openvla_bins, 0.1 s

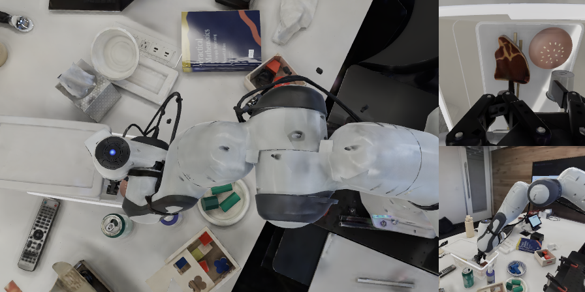R -284 73 1204, -19 17 97, -14 97 -20, 56. Camera 1264, 0 -20 -98

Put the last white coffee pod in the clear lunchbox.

129 128 126 128 128 128 161
